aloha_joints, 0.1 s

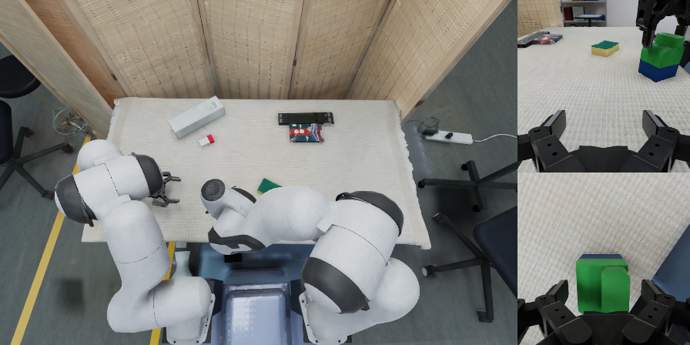R joints 24 10 27 -143 -10 152 77, 288 121 80, 1 -1 -100, -88 -47 0, 85. L joints 9 41 29 -120 -63 83 125, 412 328 49, 4 -94 -34, -100 -4 -1, 85. Camera 36 4 1104, 40 -1 -92, 0 -100 1
[0.165, 0.720, 0.502, -2.100, -1.098, 1.457, 2.174, 1.00, 0.428, 0.173, 0.465, -2.499, -0.181, 2.645, 1.346, 1.00]

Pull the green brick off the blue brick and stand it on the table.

[0.165, 0.720, 0.502, -2.100, -1.098, 1.457, 2.173, 1.00, 0.445, 0.258, 0.434, -2.473, -0.234, 2.696, 1.387, 1.00]
